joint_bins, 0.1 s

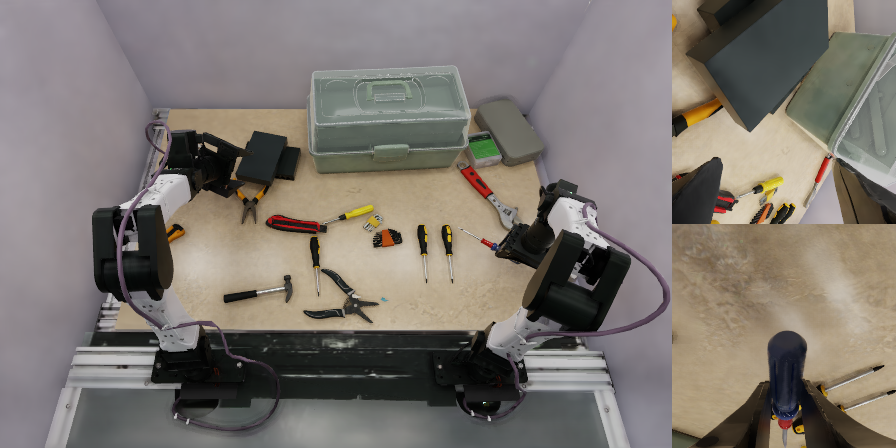R joints -25 92 58 -55 1 96, 259 -398 71, 0 -1 -100, -83 55 -1, 20. L joints 4 102 64 -5 21 -67, 461 244 128, 69 -32 -65, 56 -33 76, 82. Camera -159 14 975, 48 -1 -88, 0 -100 1

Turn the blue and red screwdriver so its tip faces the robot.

128 131 131 128 128 104 0 128 128 128 128 128 128 226
